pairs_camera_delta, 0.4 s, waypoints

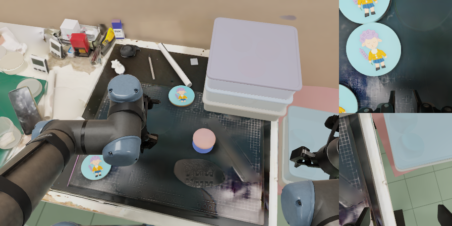R 387 154 743, 7 39 92, 91 35 -22, 88. L -101 112 872, 0 54 84, 99 10 -6, 27. Camera 875, 0 -53 -85

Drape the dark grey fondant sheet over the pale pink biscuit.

R: position x=+0 y=-1 z=+0 rotation rx=+0.1 ry=+0.0 rz=+0.0 | L: position x=+133 y=+53 z=-10 rotation rx=+0.0 ry=-0.3 rz=-0.4 grip=+1
